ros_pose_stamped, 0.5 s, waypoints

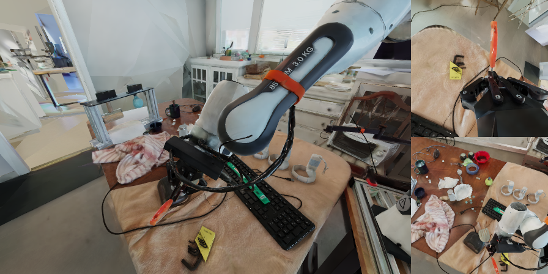R 623 330 147, 26 47 -84, 93 11 35, 5. Camera 389 539 522, 45 -73 -51, -85 -52 -1
pose: {position: {x: 0.6233, y: 0.3298, z: 0.1469}, orientation: {x: -0.607, y: -0.743, z: -0.275, w: 0.051}}
gripper: {position: 0.0045}

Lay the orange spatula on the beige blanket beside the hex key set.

pose: {position: {x: 0.4751, y: 0.3693, z: 0.0800}, orientation: {x: -0.626, y: -0.778, z: -0.031, w: -0.053}}
gripper: {position: 0.0000}
